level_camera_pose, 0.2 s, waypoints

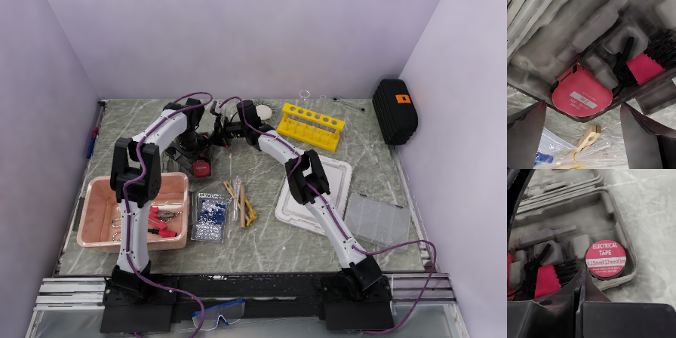R -146 926 678, -96 27 5, 10 15 98, 0. L -171 918 575, -7 100 6, 60 -1 80, 74. Camera 965, 2 86 52, 100 -2 0
R464731419404527505510515598000 L457729394493600506560499580074

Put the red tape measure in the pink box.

R464733420404529507512516598000 L457733393493600505561500580075
